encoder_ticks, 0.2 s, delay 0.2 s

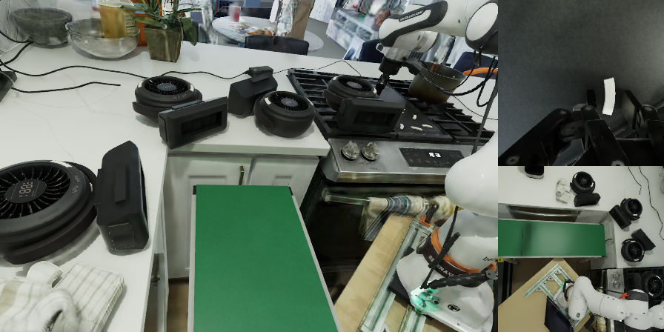R joints -56 32 5 -85 -1 118 -64, 435 -556 59, 0 0 -100, -20 98 0, 32. Camera 180 637 486, 44 -64 -63, -74 -66 15
1409,2413,2104,1083,2036,3386,1325,32

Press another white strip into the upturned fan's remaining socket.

1408,2412,2107,1079,2031,3389,1320,25
